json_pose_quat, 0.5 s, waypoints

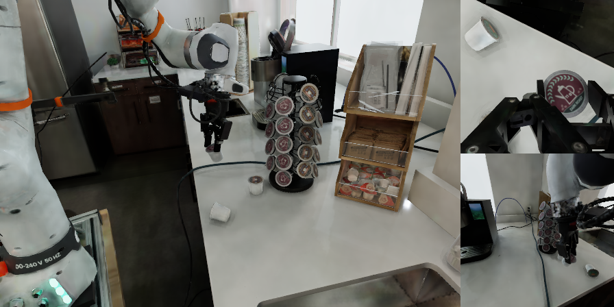R 448 187 150, -28 -12 -95, -18 98 -7, 50. Camera 181 -559 551, 35 80 -48, 90 -44 -8
{"arm": {"position": [0.448, 0.187, 0.150], "rotation": [0.146, 0.086, -0.984, 0.050], "gripper": 0.050}}

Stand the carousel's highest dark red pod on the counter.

{"arm": {"position": [0.436, 0.218, 0.088], "rotation": [0.263, 0.144, -0.953, 0.042], "gripper": 0.026}}
